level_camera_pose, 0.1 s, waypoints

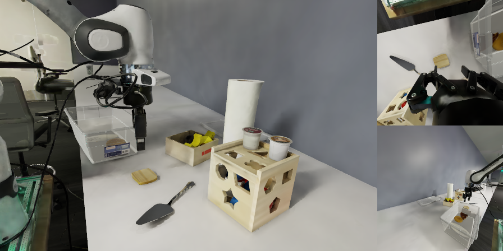R -125 260 611, 2 100 0, -25 1 97, 76. Camera 359, 1 31 95, 100 -5 0
R469565403502600500475501597076

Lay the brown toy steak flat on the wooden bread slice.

R460553411500600501520499598076
